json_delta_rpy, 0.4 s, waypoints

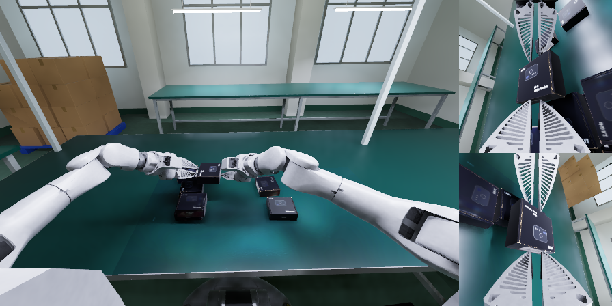R 412 48 133, 64 51 -57, 68 -5 73, 17. L 417 173 135, 57 -59 -58, -69 4 -72, 14. Base. Camera -239 24 599, 87 0 -50, -1 -100 -1

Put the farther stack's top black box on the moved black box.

{"right": {"position": {"x": 2.5, "y": -53.0, "z": 0.7}, "rotation": {"roll": 0.1, "pitch": -0.1, "yaw": 1.7}, "grip": 0.15}, "left": {"position": {"x": 0.5, "y": -52.1, "z": -4.9}, "rotation": {"roll": 0.2, "pitch": 0.1, "yaw": 1.2}, "grip": 0.12}, "base": {"forward": -0.2, "left": 0.1, "turn_left": 0.0}}
